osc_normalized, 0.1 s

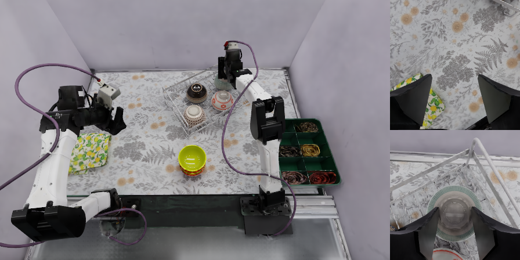R 629 -182 122, 85 6 -53, 6 -100 0, 48. L 279 269 235, 59 -40 -70, -56 -83 0, 70. Camera -127 -29 888, 48 1 -88, -1 -100 -1

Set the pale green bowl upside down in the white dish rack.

[0.004, 0.000, -0.014, 0.000, 0.000, 0.000, 0.87, 0.000, 0.000, 0.000, 0.000, 0.000, 0.000, -0.63]
